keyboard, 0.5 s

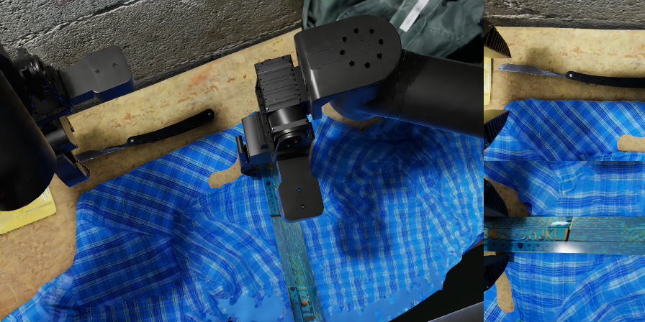R 43 843 259, 0 100 0, -98 0 -21, 45. L -233 769 251, 3 100 3, 42 2 -91, 59. Camera 865, 0 95 30, 100 0 0

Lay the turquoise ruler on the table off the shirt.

R> a3 r24 w15 e8 x45
